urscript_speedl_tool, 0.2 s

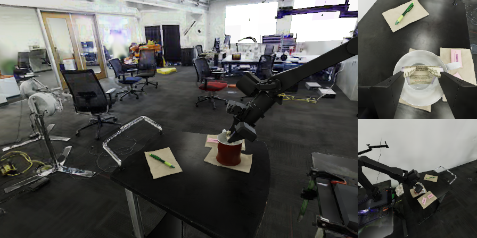R 172 353 606, -56 82 11, 20 0 98, 53. Camera 453, -2 41 91, 100 4 0

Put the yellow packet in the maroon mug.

speedl(in_tool([-0.016, -0.001, 0.010, 0.00, 0.00, 0.00]), a=5)
rq_move(103)
